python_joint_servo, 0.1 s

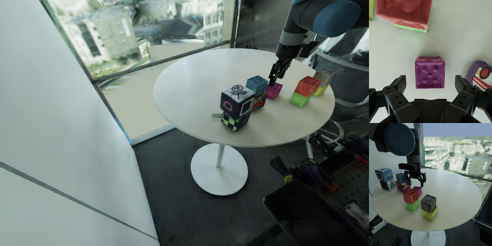R joints -200 -77 114 -126 -90 142, 521 -49 82, -1 1 -100, -30 95 1, 79. Camera 151 532 460, 65 -23 -72, -42 -90 -10
arm.servo_j([-3.498, -1.352, 1.987, -2.196, -1.567, 2.477])
arm.gripper.move(0.079)

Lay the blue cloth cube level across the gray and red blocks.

arm.servo_j([-3.469, -1.459, 1.899, -2.009, -1.572, 2.515])
arm.gripper.move(0.085)
